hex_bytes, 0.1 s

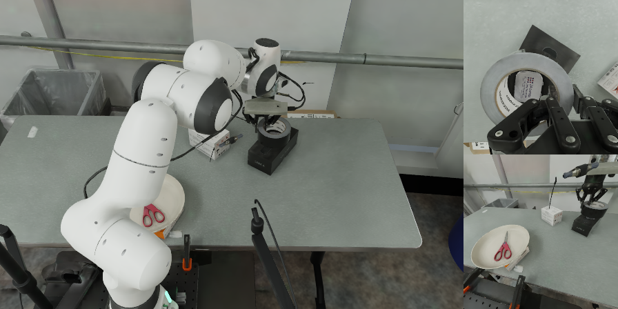R 103 970 1026, 0 100 -2, -100 0 6, 22. Camera 1116, 0 73 68, 100 0 0

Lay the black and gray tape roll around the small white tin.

800800800800800800FFA
